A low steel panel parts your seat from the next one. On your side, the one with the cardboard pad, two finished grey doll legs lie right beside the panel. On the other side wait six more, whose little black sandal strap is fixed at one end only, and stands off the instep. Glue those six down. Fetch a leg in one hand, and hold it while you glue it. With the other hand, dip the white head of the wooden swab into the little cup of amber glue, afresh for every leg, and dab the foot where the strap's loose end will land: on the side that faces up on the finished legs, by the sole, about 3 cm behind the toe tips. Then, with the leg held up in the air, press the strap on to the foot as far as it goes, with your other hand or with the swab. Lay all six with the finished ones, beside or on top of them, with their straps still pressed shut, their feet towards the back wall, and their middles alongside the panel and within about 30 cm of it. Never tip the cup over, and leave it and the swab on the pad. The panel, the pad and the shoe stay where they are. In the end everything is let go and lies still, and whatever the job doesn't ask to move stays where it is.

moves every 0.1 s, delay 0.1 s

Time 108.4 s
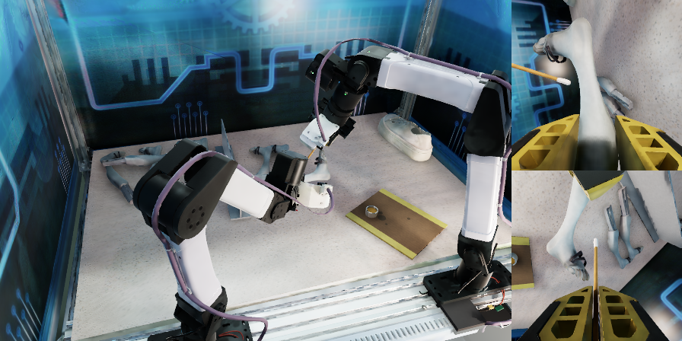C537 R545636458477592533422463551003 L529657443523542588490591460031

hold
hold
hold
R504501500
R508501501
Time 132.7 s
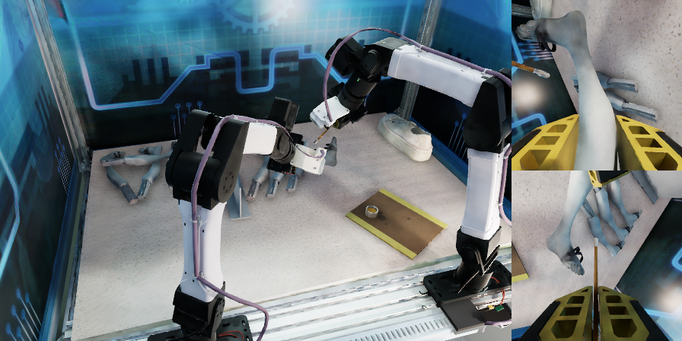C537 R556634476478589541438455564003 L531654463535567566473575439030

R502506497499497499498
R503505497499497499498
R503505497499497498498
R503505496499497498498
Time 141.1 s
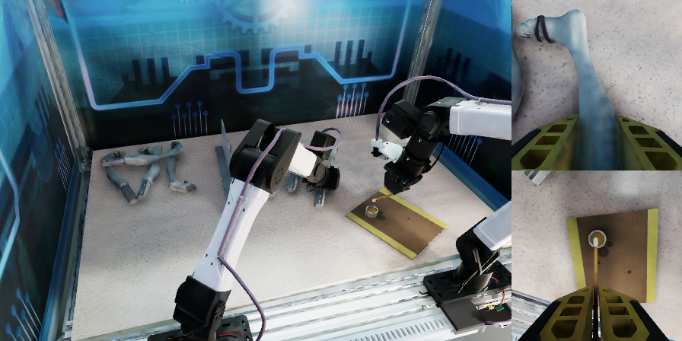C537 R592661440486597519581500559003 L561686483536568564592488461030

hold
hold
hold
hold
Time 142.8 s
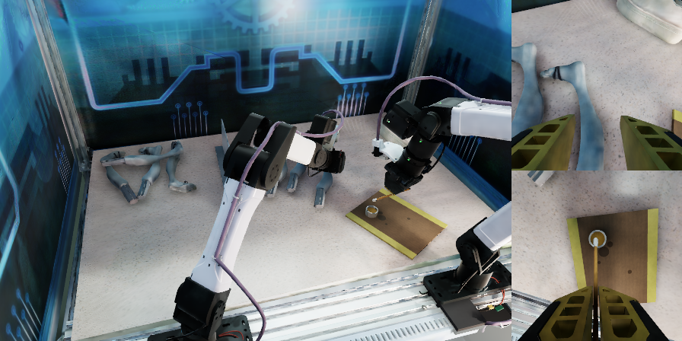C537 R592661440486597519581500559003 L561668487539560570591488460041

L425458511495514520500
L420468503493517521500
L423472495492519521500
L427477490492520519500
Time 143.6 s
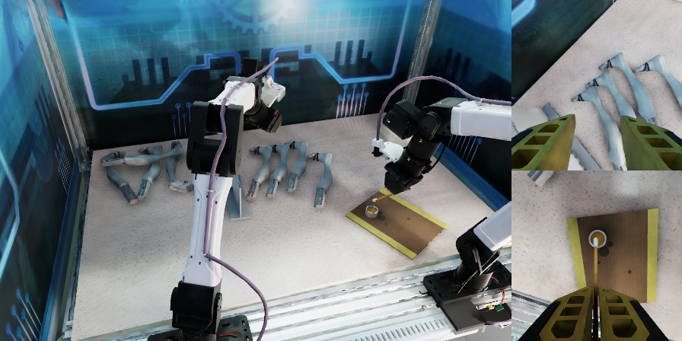C537 R592661440486597519581500559003 L513646500529571564581517445041

L429512489493517512500
L429513487495518512500
L429510488498518511500
L430515487499519510500
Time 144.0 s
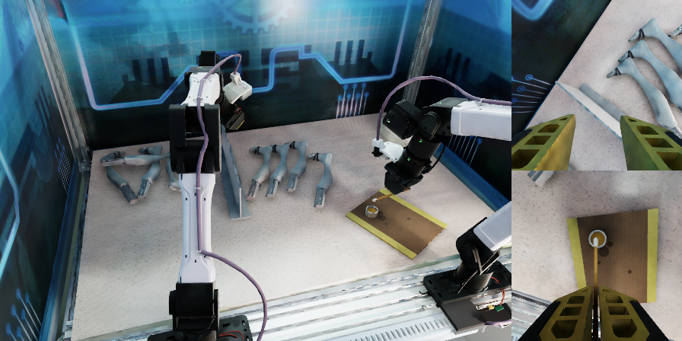C537 R592661440486597519581500559003 L486646502524575562573529437041

L431522486500519510500
L433529487501519510500
L434533489503519510500
L441533489503518509500
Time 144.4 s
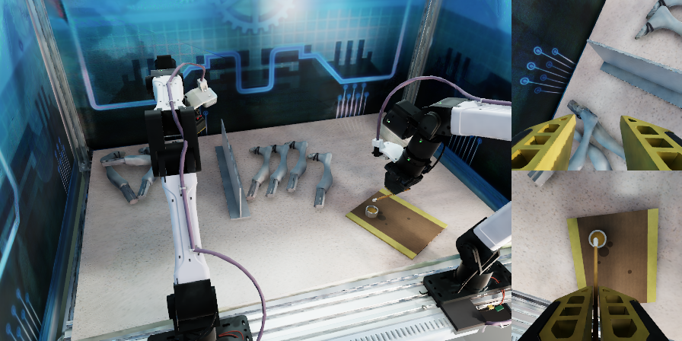C537 R592661440486597519581500559003 L459650501520576562561540431041

L446531489504517508500
L457525491504515506500
L464520493505514504500
L477519497503511502500
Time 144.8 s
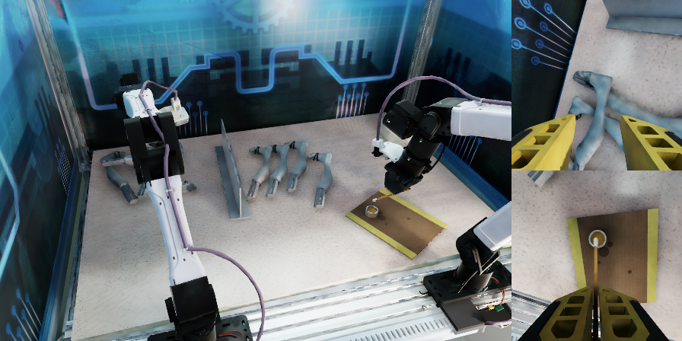C537 R592661440486597519581500559003 L439660497518577561549547426041

L486519500501508500500
L497514500500506498500
L503508498500505497500
L505504495499504496500
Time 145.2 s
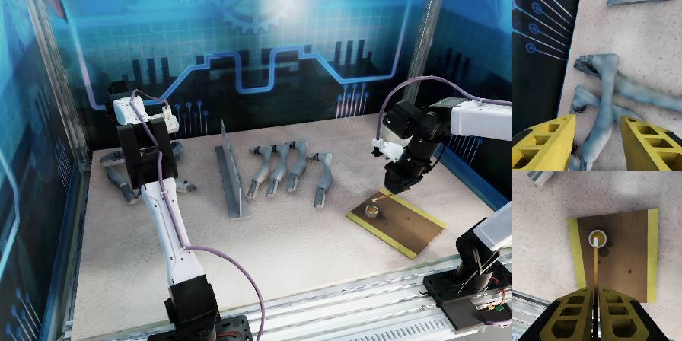C537 R592661440486597519581500559003 L433665498518577561544550425041

L505503495500504495500
L505503495500503495500
L505503495499503495500
L503503495499502496500
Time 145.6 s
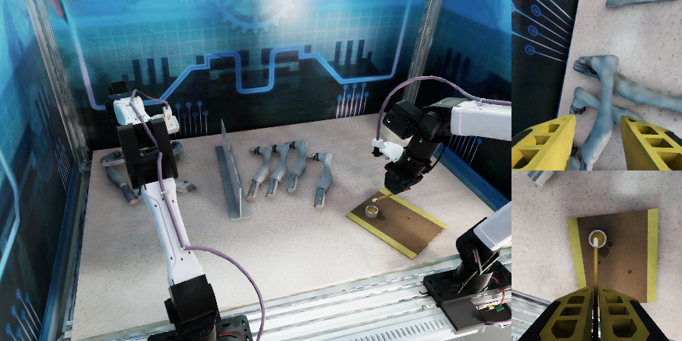C537 R592661440486597519581500559003 L433665498519576562543550425041

L502504495499502497500
L502504495498501498500
L502505496
L502506496497500499500
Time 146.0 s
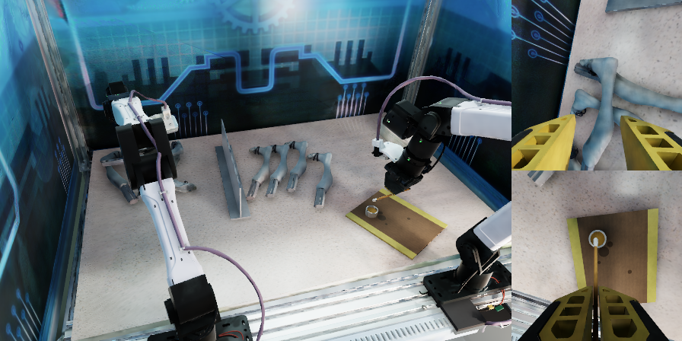C537 R592661440486597519581500559003 L433664498522575562543550425041

L502506496497500499500
L502505497
L501504498
L501504499
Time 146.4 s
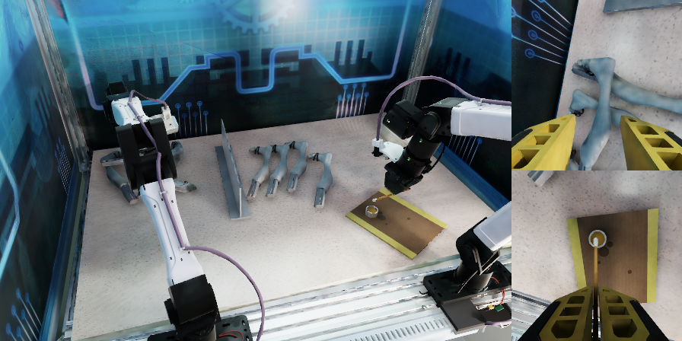C537 R592661440486597519581500559003 L434665497522576561543549424041

hold
hold
L500497501
L500497501
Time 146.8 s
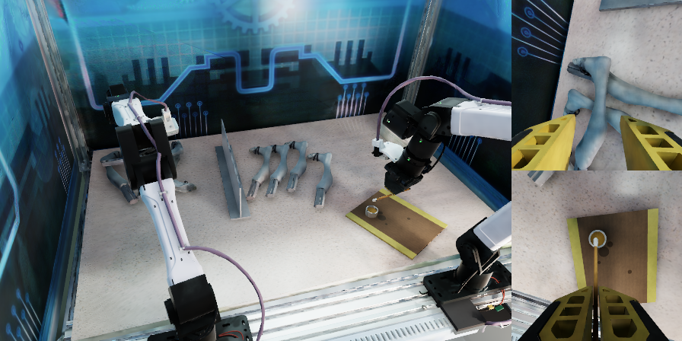C537 R592661440486597519581500559003 L434666496523577560543547423041

L500497501
L500497501
L500497501
L500497501
L500497501
L499497501
R498500504499500499498 L504500507502501501511
R497499507498499499498 L508503513504503502511
R496502510497499497498 L508509517504504502506
R494505512495498496498 L508515521504505503500
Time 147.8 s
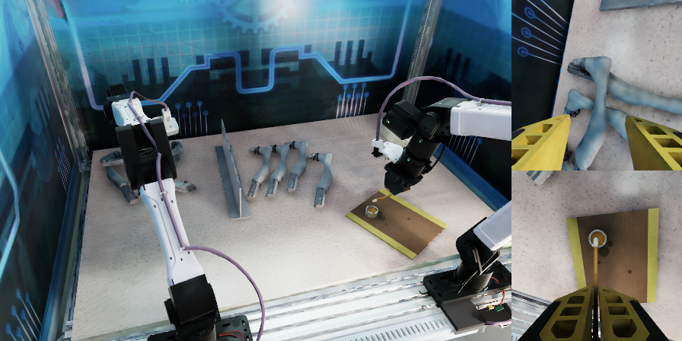C537 R592662440486597518581500559003 L434666497523576560543548423051

R495506511495498495498 L508521523504505503500
R496508510494499495498 L507523522504505503500
R498508507495499496498 L500521518504503502500
R498508506495499496498 L493518516505501502500
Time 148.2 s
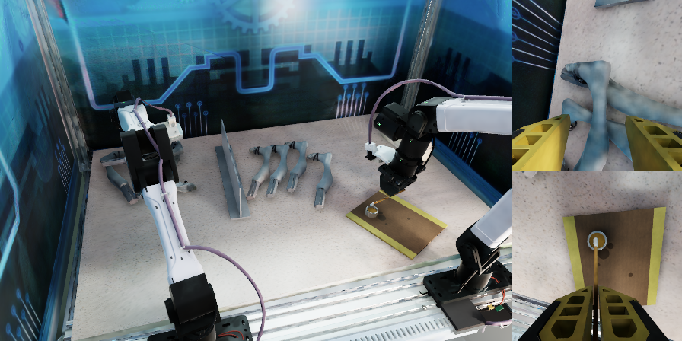C537 R591665442491599512580500560003 L436673501525577559539548422052

R499509503495500497498 L489516513505500502500
R500510502495502497498 L487514512504499502500
R500507503497502498498 L489513510503499502500
R499504503498502499498 L490512507
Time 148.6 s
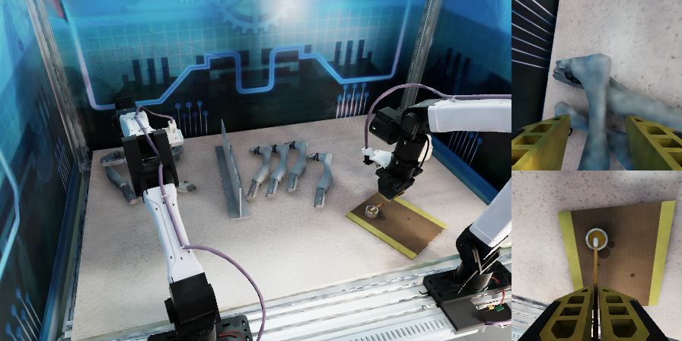C537 R591668442494599508580500561003 L435679503525576560539549422052

R499503503 L492508504
R499503503 L493508503
R499502503 L493508502
R499502503 L494507502
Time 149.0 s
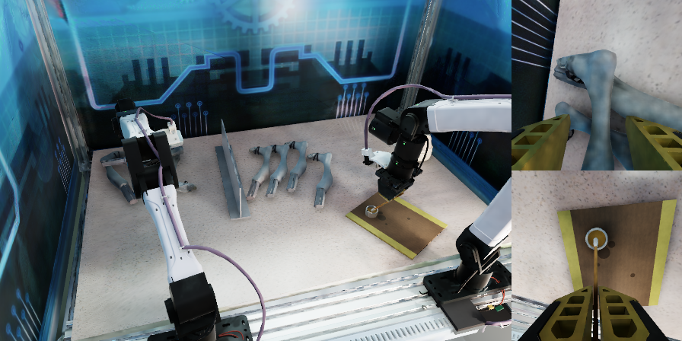C537 R591669442494600508580500560003 L434680504524576561539550423052

R499502503 L494507501
R499502503 L494507501
R500502502 L494507501
L496506500
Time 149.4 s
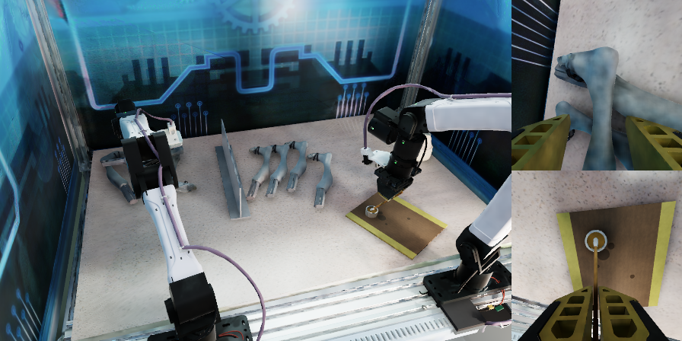C537 R591669443495600508580500560003 L434680505524575562539551423052

R500502499 L497504500
R500502499 L498503500
L499503500
R501502499 L499502499
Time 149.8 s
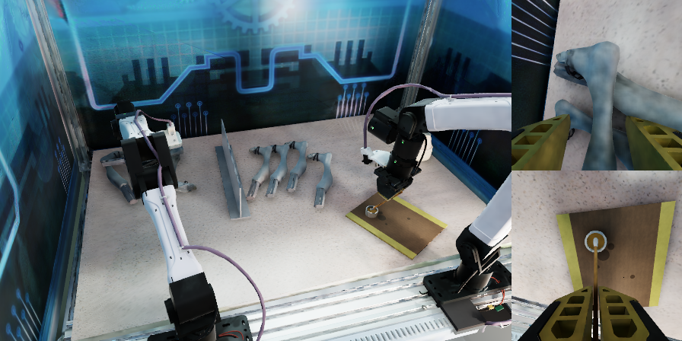C537 R591669443494600507581500559003 L433681505523575562539551423052

R501502499 L499502499
R501502499 L499502499
R501502499 L499502500
R501502499 L499502499
R501502499 L499502500
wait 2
R501502499
R501502499 L500494499500500500460
L500488498501500500460
L500486498502500500468
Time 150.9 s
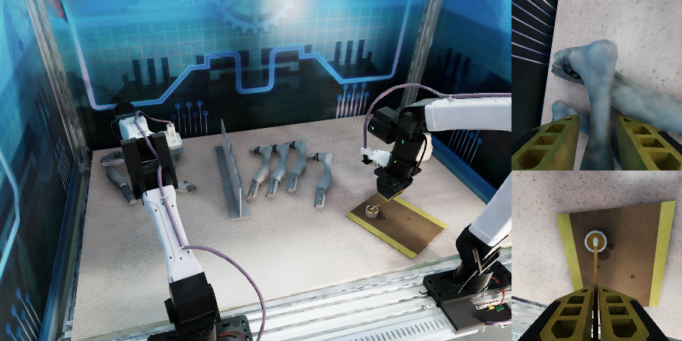C537 R591669443494600507581500559003 L433682505523575562539551423025

R501502499 L501484498502500500483
L509466494502501500484
R501502499 L518448491502502500485
R503495496502499501498 L524434485501503500485
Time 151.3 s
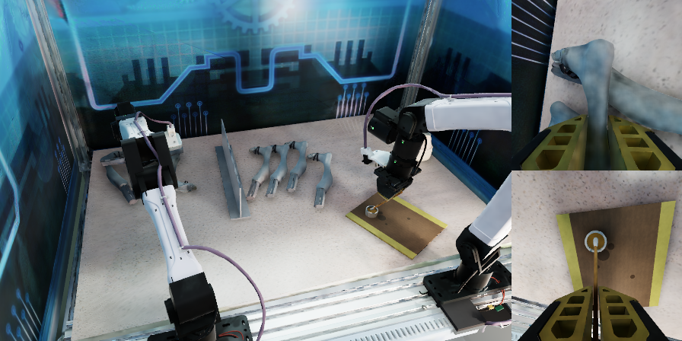C537 R591669443494600507581500559003 L433682504523575562539551423017

R506489492505500503498 L529421483502504501490
R507481490509500506498 L536408480504505506490
R508474489513500509498 L546402477505506511490
R504464493515497511498 L560404472505510515490
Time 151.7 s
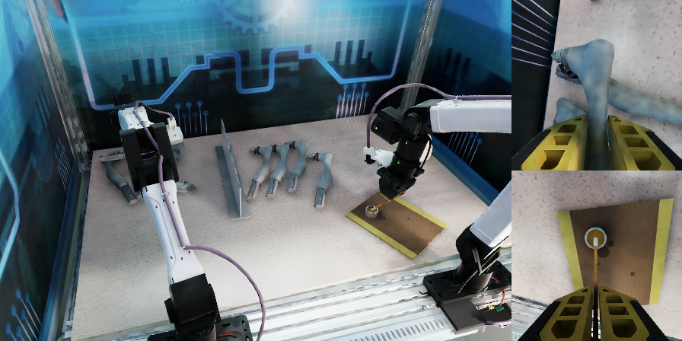C537 R592667442492599511581500559003 L437672499522578558538548421017

R500460495514495511498 L567409470506512518490
R494466494508486507498 L570419467508513519490
R488470493503476505498 L568428465509513520490
R480468495502466504498 L567437462511514521490
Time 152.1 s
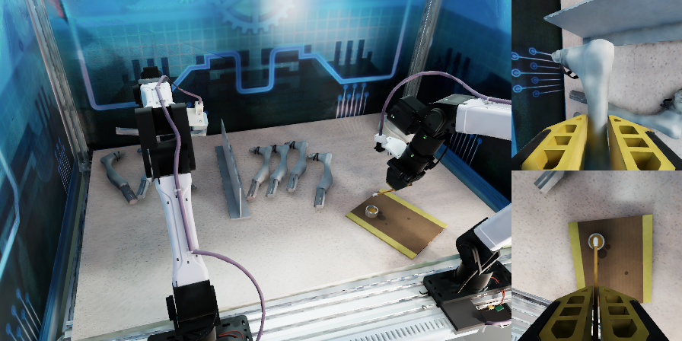C537 R592657441483596522578500562003 L456654490517581556520553418017

R474466496502459505498 L566440464514514521490
R468465496504454506498 L566446461517515520490
R464464496505450508498 L565449461520515519490
R461464496508449510498 L563456459522516519490
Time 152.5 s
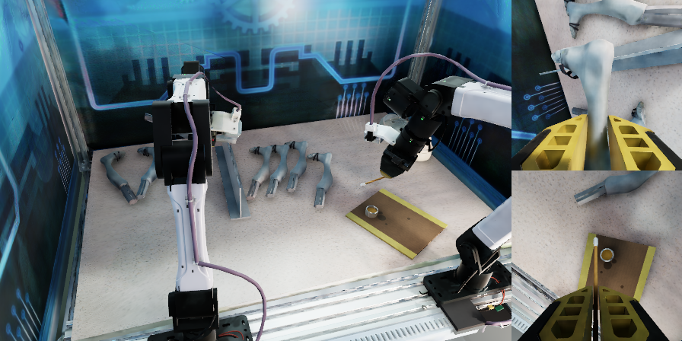C537 R584648443473595516553501584003 L478647476512583555496556417017

R459464496509449511498 L561461459524516518490
R460468495509449511498 L559468458525517516490
R461471493509449511498 L557473458526517514490
R466479492507451509498 L550478461527516512490
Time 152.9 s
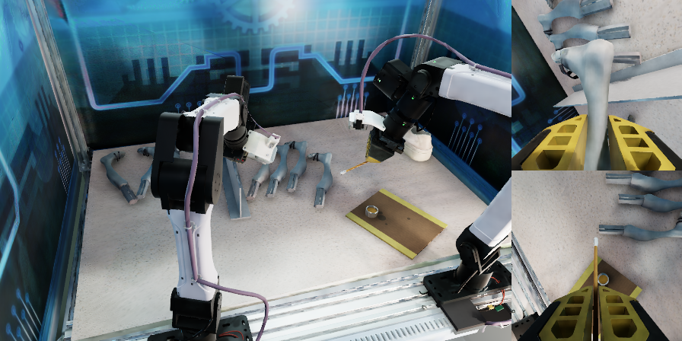C537 R572640447460591508513497599003 L499648459511579560468560426017

R470485491506454509498 L546480464526515510490
R473491491505459508498 L538482471524511505490
R475494490505463508498 L533482477522507501490
R477498492504474507498 L527486489517504499490
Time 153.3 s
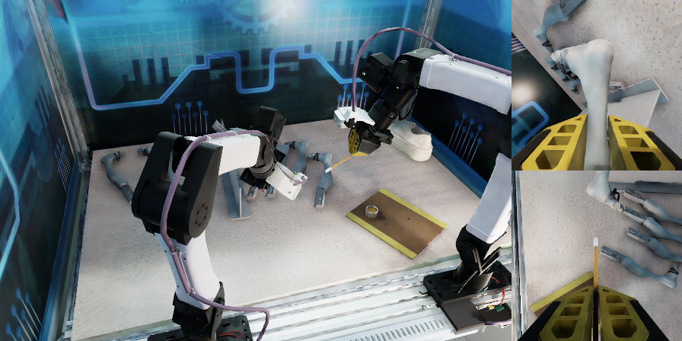C537 R563639449454589496475491597003 L513655444513574566448561441017

R478501495504483507498 L524490496512502497490
R483498494503490506498 L517483504511500496490
R487495495503493506498 L511482505509499495490
R490493493502494505498 L507482504508498495490
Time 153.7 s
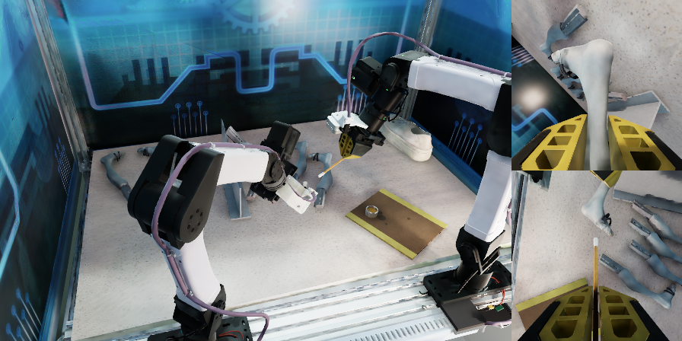C537 R559641449454588492463489592003 L519658441514572568443562446017

R492494493501494505498 L506481503508498495490
R493494492501494505498 L506481503508499495490
R493494492501494505498 L506481502508499495490
R494495492500495504498 L506482501507499495490
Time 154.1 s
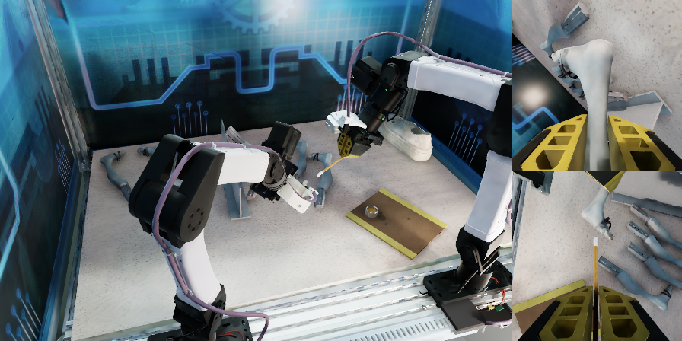C537 R558641449453588492462488592003 L519657441514571569444563447017

R496496494500497503498 L504484501506499496490
R499497496 L502485501505499497490
R501497498 L500491501503500498490
R502497498 L499497500
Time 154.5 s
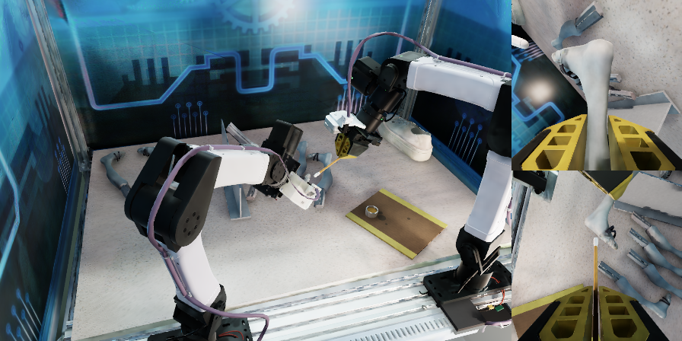C537 R557640448451586490459487590003 L521653442516566573446568450017

R502497499
R502497499 L500502499
R501497499
R501497500
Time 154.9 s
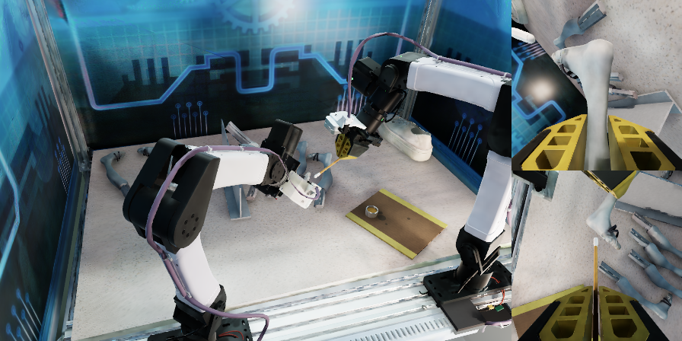C537 R557640448451586490459487590003 L521653442516565574447569451017

hold
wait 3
R498503501
R495505502
R492509502
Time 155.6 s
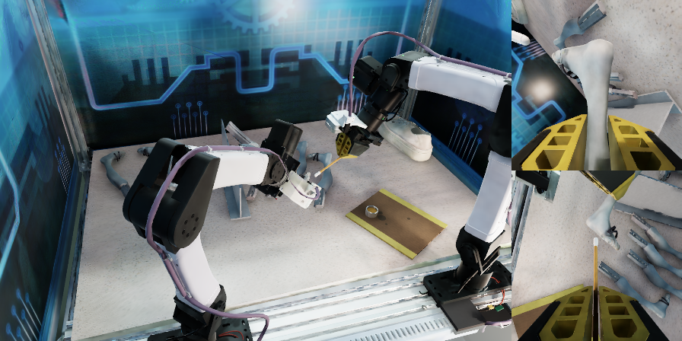C537 R557639448450586491459486590003 L521653442516565574447569451017

R490512503
R492513504
R493513506
R494514507
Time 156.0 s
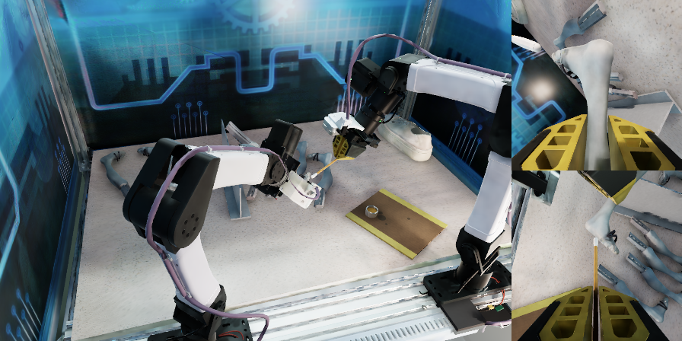C537 R555640447449586491458484589003 L521653442516565574447569451017

R494515508498502498498
R494516507498501497498
R494518508497501497498
R495517507497501497498
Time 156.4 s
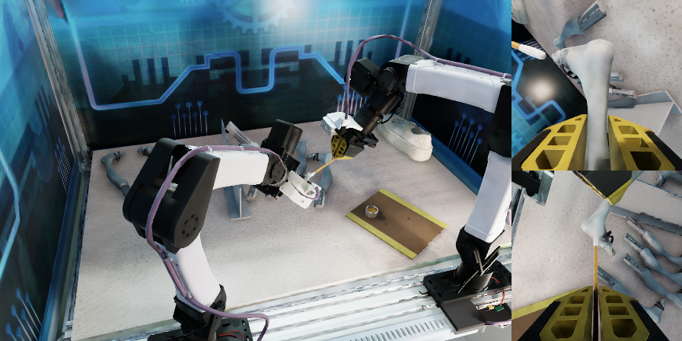C537 R554641448448585492458483589003 L521653442516565574447569451017

R496515506497502497498
R497513505498502497498
R497512504498501497498
R498512504497502497498
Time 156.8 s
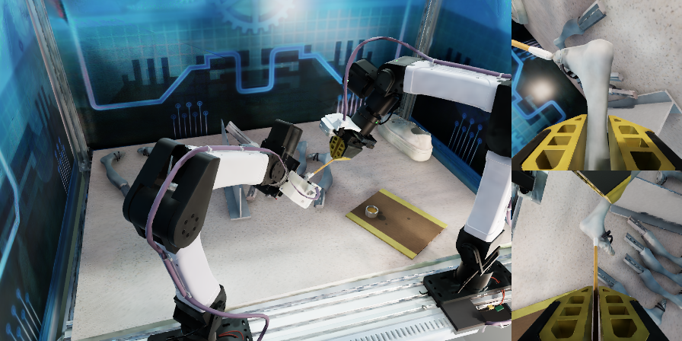C537 R553642449448585492458483589003 L521653442516565574447569451017

R498512504497502497498
R498511503498501498498
R499507503
R500503502
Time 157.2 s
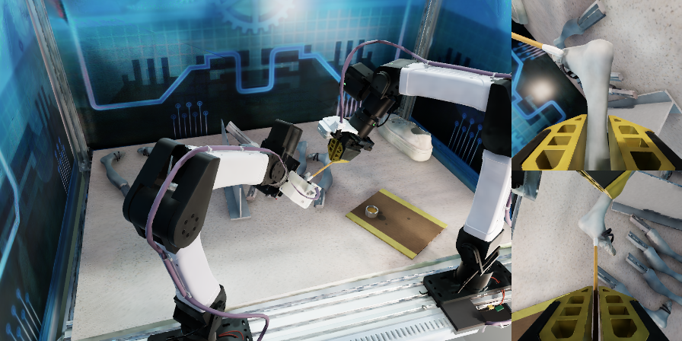C537 R553644449450586490458486590003 L521653442516565574447569451017

R500502502
R500502501
R500502501
R500502501
R500501502
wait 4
R507494497
R512487492500499501498
R515478490
R516469486501498502498
R505468493500499501498
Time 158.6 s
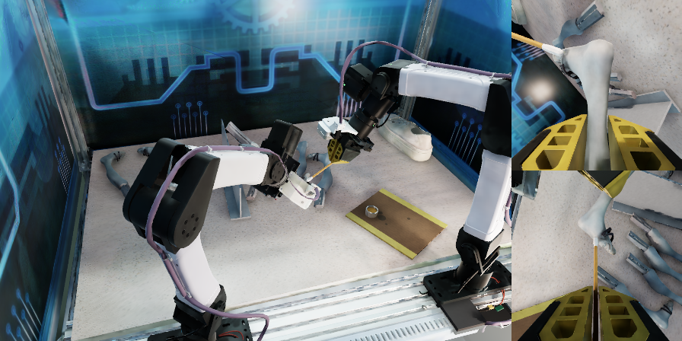C537 R553645449450586490458487590003 L520653441516566573446568450017

R493466500500498501498
R481472508
R476488512498500498498
R475505512497500497498
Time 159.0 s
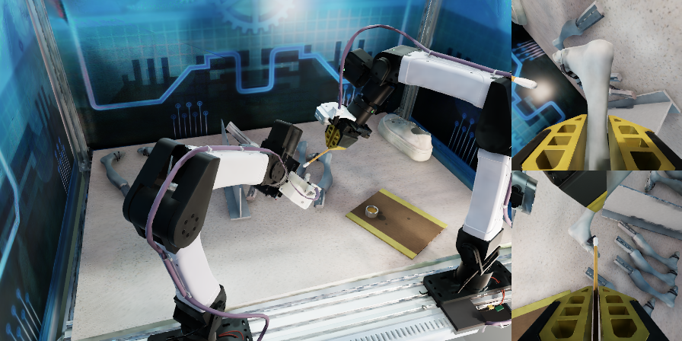C537 R549637454448585493459482589003 L520653441516566573446568450017

R475508514499500499498
R482512508
R486513503
R492509497501500502498
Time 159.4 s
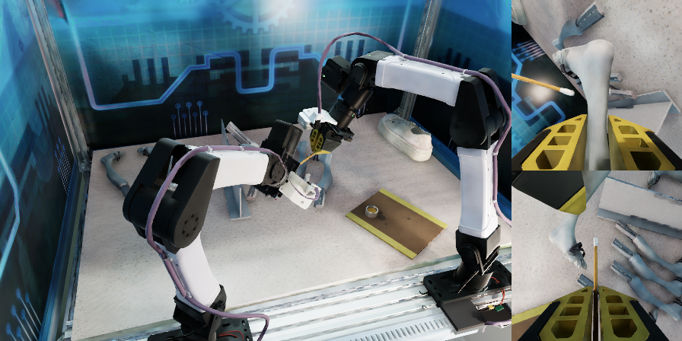C537 R542644458450586490458486590003 L520653441516566573446568450017

R498509492499500500498
R500502493
R500497495
R500494495
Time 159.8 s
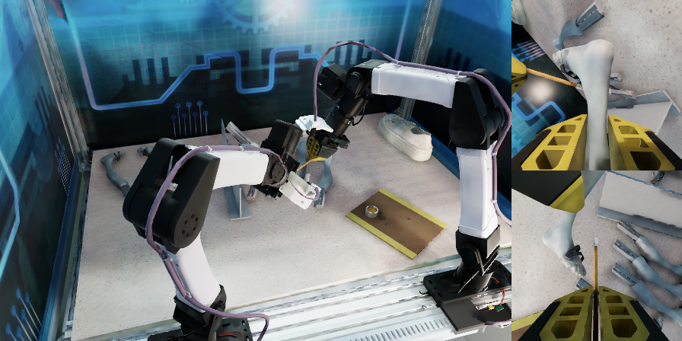C537 R541648457451586490459487590003 L520653441516566573446568450017

R501494495
R502494495
R502494494
R502494495
R503494495
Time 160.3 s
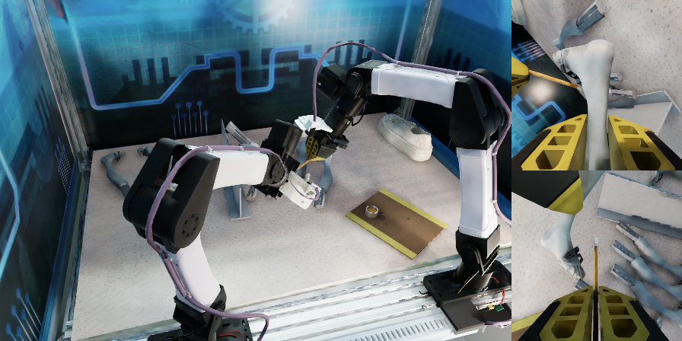C537 R540648457450586490459486590003 L521653442516566574446568451017

R503494496
R503494496
R502494497
R502494497
R502495498
R501498498
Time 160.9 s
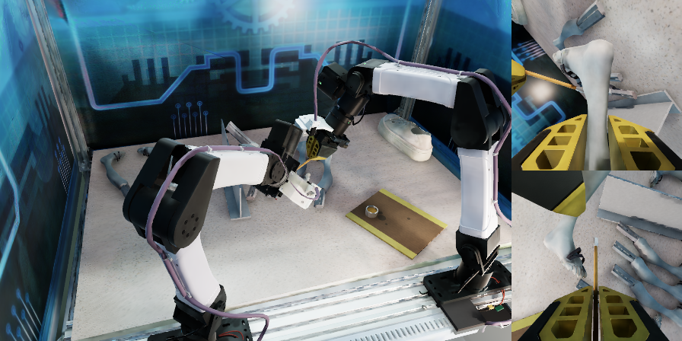C537 R540647457450586490459486590003 L521653442516566574446568451017

hold
hold
hold
R502501497
R505501494
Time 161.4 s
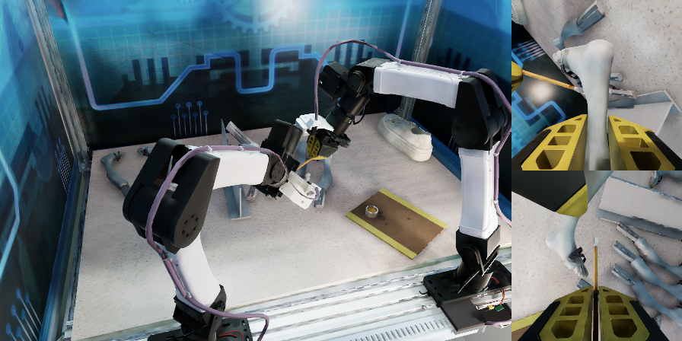C537 R541647456450586490459486590003 L521653442516566574446568451017

R507501492
R507500493
R507499495
R507500496
